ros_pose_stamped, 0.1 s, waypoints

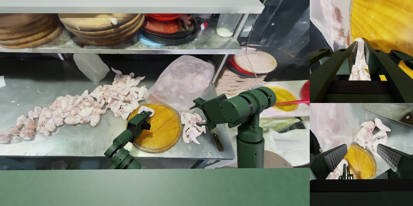R 457 -194 137, 37 21 -91, -79 -45 -43, 74. L 511 32 54, 73 -31 -61, -56 24 -79, 16. Base. Head 0 55. Camera 113 1 742, 57 0 -82, -1 -100 0
right_pose: {position: {x: 0.4568, y: -0.1945, z: 0.1367}, orientation: {x: -0.844, y: 0.490, z: -0.110, w: 0.188}}
right_gripper: {position: 0.0743}
left_pose: {position: {x: 0.5114, y: 0.0318, z: 0.0540}, orientation: {x: -0.494, y: 0.750, z: -0.369, w: 0.241}}
left_gripper: {position: 0.0159}
base: {forward: 0.0000, left: 0.0000, turn_left: 0.000}
head: {pan: 0.000, tilt: 0.958}

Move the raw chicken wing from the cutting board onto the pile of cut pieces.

right_pose: {position: {x: 0.4567, y: -0.1945, z: 0.1364}, orientation: {x: -0.845, y: 0.490, z: -0.112, w: 0.184}}
right_gripper: {position: 0.0739}
left_pose: {position: {x: 0.5106, y: 0.0338, z: 0.0592}, orientation: {x: -0.496, y: 0.749, z: -0.367, w: 0.242}}
left_gripper: {position: 0.0000}
base: {forward: -0.0004, left: 0.0006, turn_left: 0.000}
head: {pan: 0.000, tilt: 0.952}
